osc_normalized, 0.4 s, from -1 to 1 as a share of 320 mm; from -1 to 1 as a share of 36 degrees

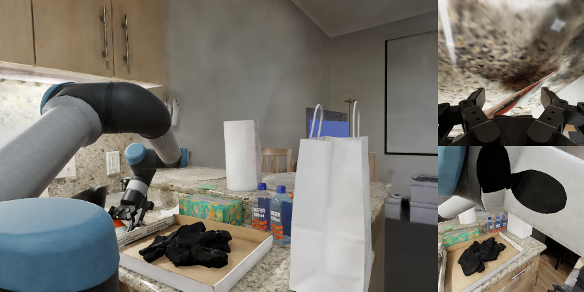R 391 564 19, -65 -22 -73, 32 -95 0, 76. Camera -86 -268 366, 78 62 -6, 62 -78 -3

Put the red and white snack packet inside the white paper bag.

[0.005, -0.002, 0.073, 0.000, 0.000, -0.012, -0.78]
